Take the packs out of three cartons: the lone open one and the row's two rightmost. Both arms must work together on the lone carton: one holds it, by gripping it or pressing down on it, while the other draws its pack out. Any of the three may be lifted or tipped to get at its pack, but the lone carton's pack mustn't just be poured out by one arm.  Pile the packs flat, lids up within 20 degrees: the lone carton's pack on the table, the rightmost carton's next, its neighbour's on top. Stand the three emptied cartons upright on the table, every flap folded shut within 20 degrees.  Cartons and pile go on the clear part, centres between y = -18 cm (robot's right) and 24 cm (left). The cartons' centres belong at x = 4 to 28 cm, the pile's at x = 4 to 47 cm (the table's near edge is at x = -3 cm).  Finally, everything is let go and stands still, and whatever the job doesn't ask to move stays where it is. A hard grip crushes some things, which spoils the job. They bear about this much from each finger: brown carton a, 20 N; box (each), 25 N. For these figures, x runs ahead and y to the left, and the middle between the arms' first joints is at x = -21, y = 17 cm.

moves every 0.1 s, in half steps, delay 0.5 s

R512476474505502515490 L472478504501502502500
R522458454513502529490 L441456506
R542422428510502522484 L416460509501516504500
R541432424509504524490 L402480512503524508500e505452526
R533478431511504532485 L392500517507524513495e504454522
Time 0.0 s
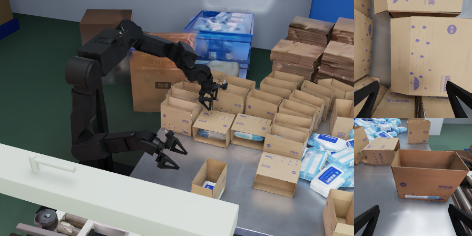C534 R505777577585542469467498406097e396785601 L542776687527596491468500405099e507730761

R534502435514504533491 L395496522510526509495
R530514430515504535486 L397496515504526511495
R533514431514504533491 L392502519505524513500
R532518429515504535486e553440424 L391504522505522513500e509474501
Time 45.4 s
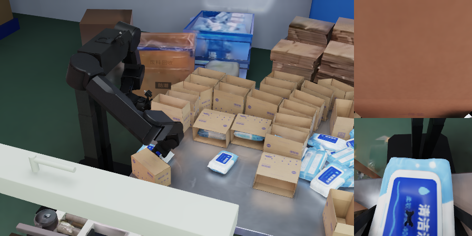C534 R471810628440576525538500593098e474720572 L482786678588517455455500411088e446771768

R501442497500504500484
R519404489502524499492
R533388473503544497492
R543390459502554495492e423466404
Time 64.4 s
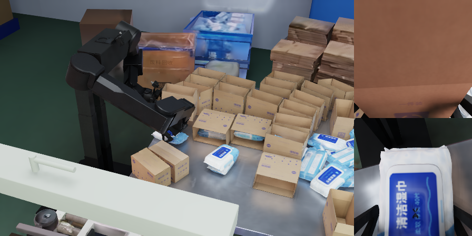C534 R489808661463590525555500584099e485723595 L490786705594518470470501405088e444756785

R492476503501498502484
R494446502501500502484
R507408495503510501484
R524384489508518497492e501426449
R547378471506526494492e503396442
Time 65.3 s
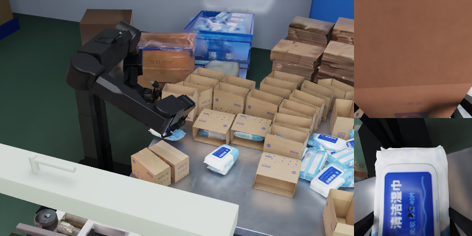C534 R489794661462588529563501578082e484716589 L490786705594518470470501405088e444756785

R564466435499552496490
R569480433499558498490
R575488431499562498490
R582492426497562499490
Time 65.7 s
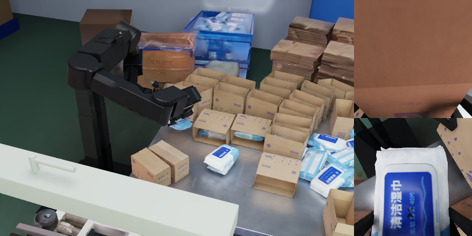C534 R497779655471589536578500563082e483703581 L490786705594518470470501405088e444756785

R584492426499562498490
R591494427499562496490
R591496427499564498490
R595504428501564497490e481524477 L484496455500510500500
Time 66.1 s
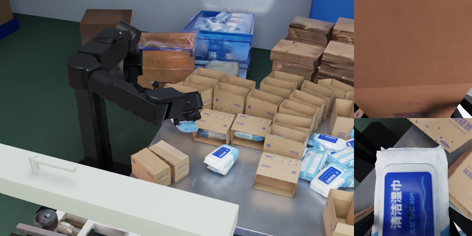C534 R511776642489589544597501523082e477697571 L490786705594518470470501405088e444756785

R595510428501562497490e486534484 L470494409500520500500
R595516432506564498490 L466502374495526504500
R593518433502560499490 L471502370494526502500
R569530456504540499490 L476510379500528500500
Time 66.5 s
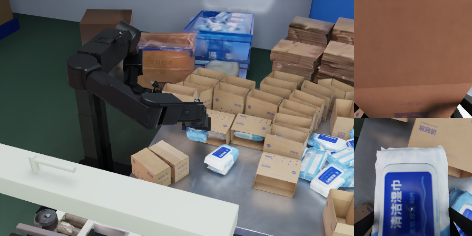C534 R525777630506590544599501485082e474698566 L490786705594518470470501405088e445757784

R546542481503520497490 L478512378500528500500
R522538503503506497490 L480510378500526500500
R511532507 L479508376499526498500
R507512502 L487506422499516498500
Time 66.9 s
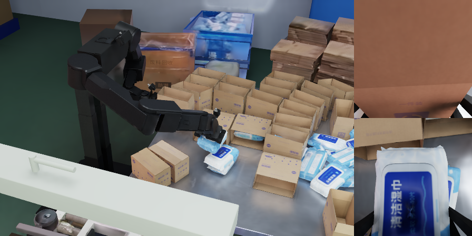C534 R544784614525590535581500442081e473704566 L484784682587517454453500412088e450766773

R506502500e498512501 L498508471
R503502503e497512499 L501508497
R501504504 L499512498
L499510498
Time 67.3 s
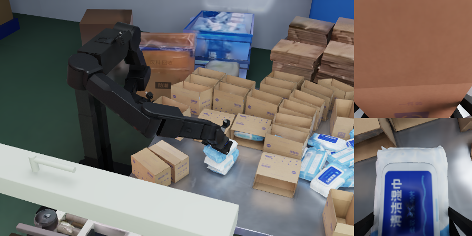C534 R548790613528589536578500438081e474708568 L480784660577517439438499421088e455773762

L499510498
L499506498
hold
hold
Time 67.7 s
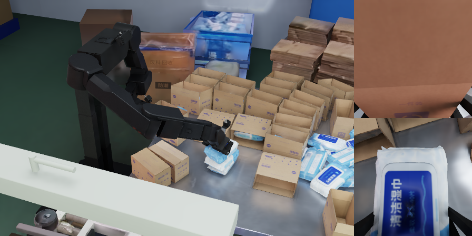C534 R549790613529589535579499438081e474709568 L480784658577517438437499422088e456775757

hold
hold
hold
R499500503500500500521 L500534500
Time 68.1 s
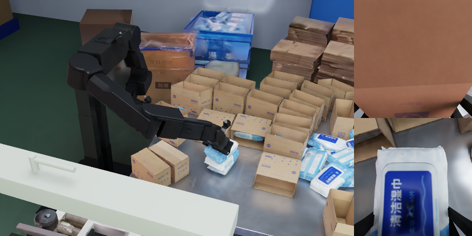C534 R549790613529589535578499438081e474710568 L480785658577517438437500422088e456775757

R499498503500500500521 L500568500
R499498503500500500514 L501576502
R503490501 L502560506
R506486500 L496530501
R504490499 L496512499
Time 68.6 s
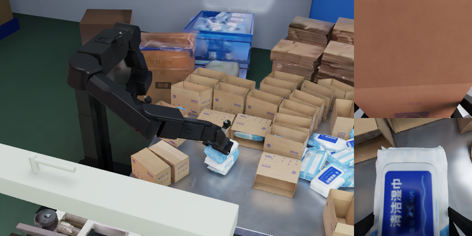C534 R549790613530589535578499437087e474710568 L480786658577516438437499422088e456775757

R499460496 L497502499499498503514
R494428494 L497502499499498503512
R494404494 L497502499499498503509
R496402489 L497502499
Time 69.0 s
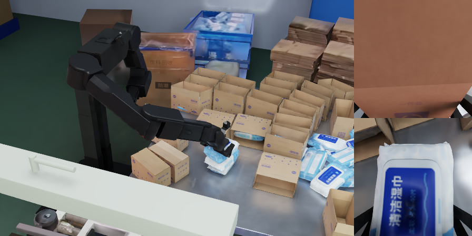C534 R548792613529589535578500437099e474710568 L480798659576517438437502423088e455776757

R479434506499500498492 L474502516
R464460524500498500492 L455502533
R450476537501496502484e475504473 L440502545
R450478537501498502484e476508475 L441496549
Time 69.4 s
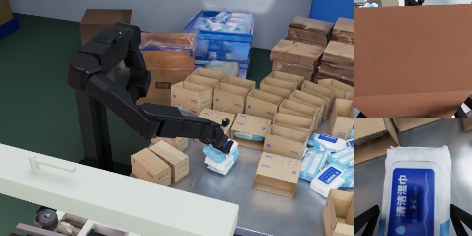C534 R547783613527590534578500438099e472707565 L480798659577517438437501422099e454776758

R451478536502498499484 L446484551
R443492535499496503484 L449476554
R440494534499496504484 L456462562
R442490533499496503484 L461450569
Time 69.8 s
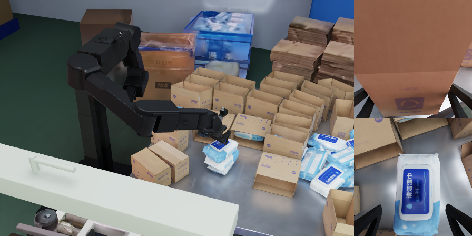C534 R541773616528590532577499436081e468701560 L473799664577518439438501422099e449774762

R433496539499498503484 L476462545
R422502549499498504484e485524488 L488480515
R405512561498494505484e489538493 L501488496
R397520569499494504484 L502488495
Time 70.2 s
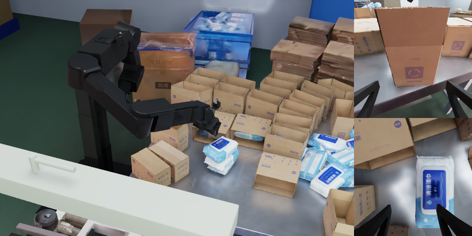C534 R533770623527591531577498437055e466701557 L464795675577518439438501422099e444770770

R430508548501494504484 L502488495
R468500522501494502485 L502490495
R497500499499500498488 L501492496
R501500497499500498492 L501494497
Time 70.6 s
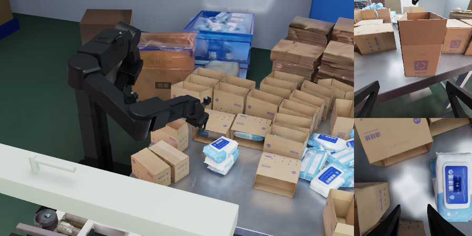C534 R521771630526593528576498435031e464703556 L461793680577519439437502422099e443766775

R501500496 L501496497
R501502496
hold
hold
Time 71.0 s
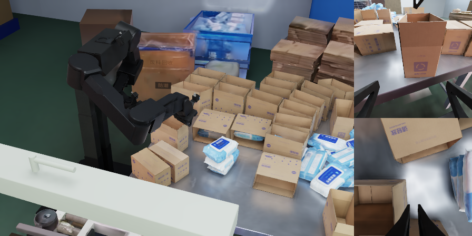C534 R513772636524593529578500437004e464707556 L461792680577519438437501422099e443766775

hold
hold
R490500497
R480500497
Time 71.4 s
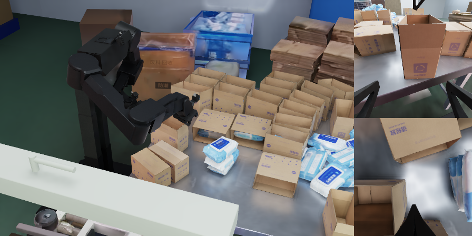C534 R513772636524593529578499437000e464707556 L462792679577518438437500422099e443766775

R480536497
R489574498
R479558506500502506500
R477514508498504505500
R470486528
R460484544e503522508
R462498541504494499500e501530510
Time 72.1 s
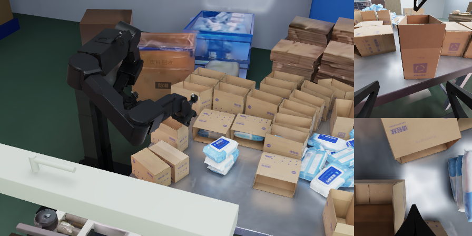C534 R511777636526592530579498439000e463709556 L462792679577518438437500422099e443766775

R470510536507496502500
R476520523
R482518521
R476532523
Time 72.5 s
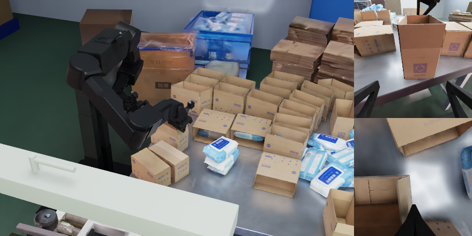C534 R505780638525593526577497436000e463714557 L462792679577518438437500422099e443766775

R475546524
R479482518501492504500
R486412509499486504500
R496414508502490499500
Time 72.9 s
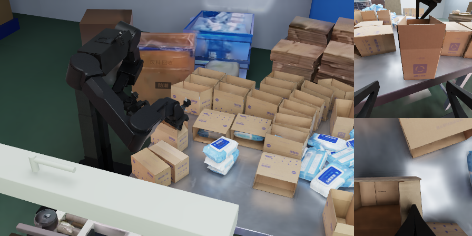C534 R503782641525593528577498436000e463718558 L462792679577518438437500422099e443766775

R514446504503496490500e495486491
R497496499e490514495
R492508501
hold
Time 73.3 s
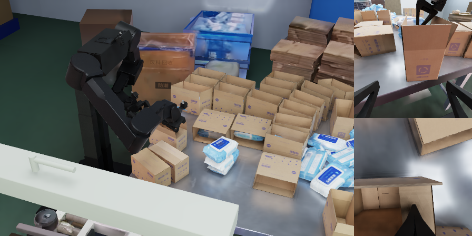C534 R498779644521594529581500441000e464719559 L462792679577518438437500422099e443766775

R501496497
hold
hold
hold
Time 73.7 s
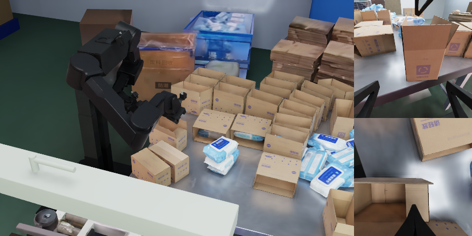C534 R499775645522593530582499442000e464715558 L462792679577518438437500422099e443766775

hold
hold
R453498534500498500500
R406494570500494500500
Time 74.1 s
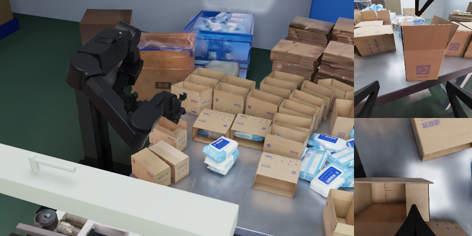C534 R499775645523593530581499442000e464716558 L462792679577518438437500422099e443766775

R362492608505482502500
R348496622506476504500e553570596
R356494609503480503500
R360494603504482505500
R405532572506482504500
R453572534503486503500e499538534
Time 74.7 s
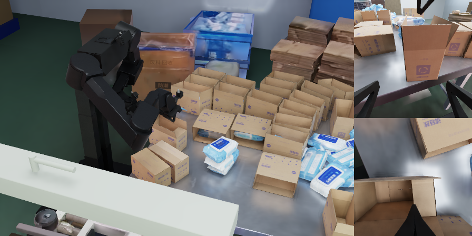C534 R485773655524593528580497440000e469722567 L462792679577518438437500422099e443766775

R512558474495504504500e485498471
R547518458490504501500
R566490459497504497500
R569496463498506494500
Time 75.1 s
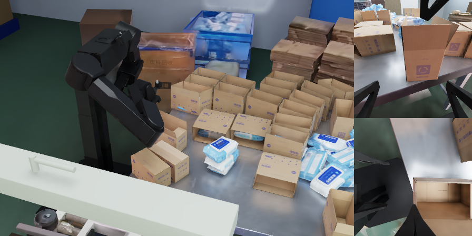C534 R465773673521591535587499450000e476731581 L462792679577518438437500422099e443766775

R556522465497508497500
R546536469497506499500
R538548476
R532556478496506501500
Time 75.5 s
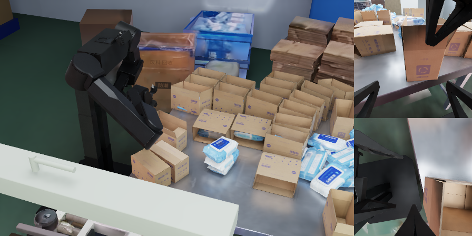C534 R468779667518593533587501451000e473731578 L462792679577518438437500422099e443766775

R521488486494498502500
R509422488495492504500
R511412458502486495500e474440439
R510444416503486490500e431444401
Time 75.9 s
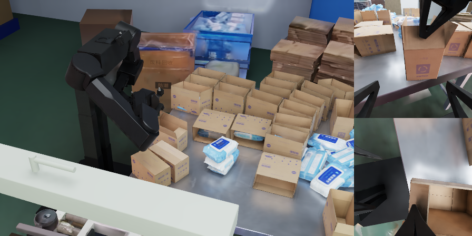C534 R476784662520592534586499450000e471727571 L462792679577518438437500422099e443766775

R501490377498498501500
R499490384499496503500
R506522434
R513566472
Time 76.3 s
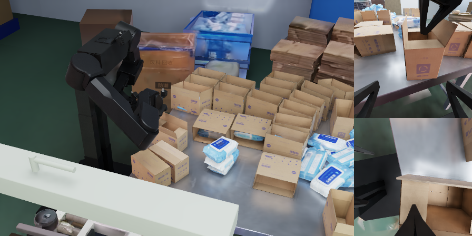C534 R478774660517592534590499457000e467722565 L462792679577518438437500422099e443766775

R511556513
R510522528498500507500e526532527
R530494542e537520533
R540496545
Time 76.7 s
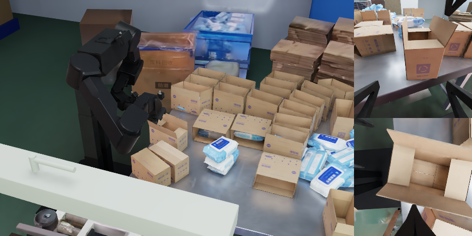C534 R478774638518592535592497460000e454714550 L462792679577518438437500422099e443766775

R533522539
R530536536
R524552525
R520558520
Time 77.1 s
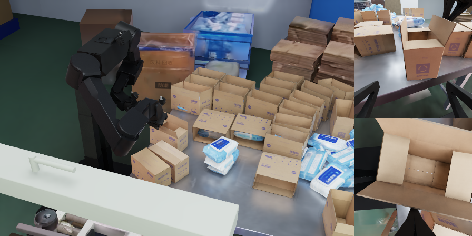C534 R480778643516593534592499461000e456717552 L462792679577518438437500422099e443766775

R510492509496494501500
R504420505496488501500
R535414545501486496500e539468526
R566444583503486490500e561494565
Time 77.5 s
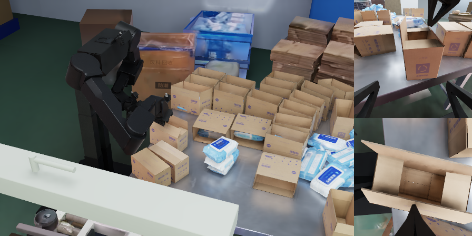C534 R484781649516592535592499460000e461719556 L462792679577518438437500422099e443766775

R567490610504486501500
R569502599499490504500
R559538551
R532574518
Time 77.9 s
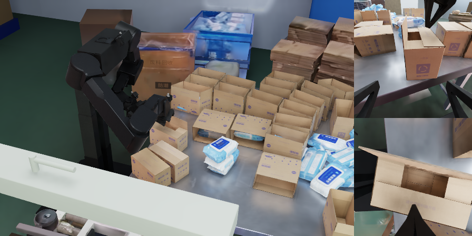C534 R487773650514593533594498465000e465719561 L462792679577518438437500422099e443766775

R498554471e477538483
R467524448496504506500e461526457
R472496451
R474494469
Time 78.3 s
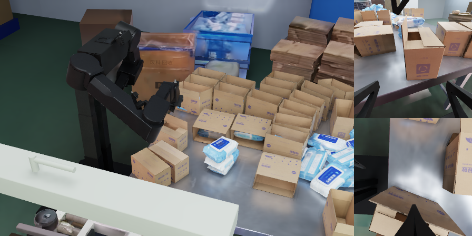C534 R497773669510592538597500474000e474719572 L462792679577518438437500422099e443766775

R481496481
R479498482
R479516471
R477532470
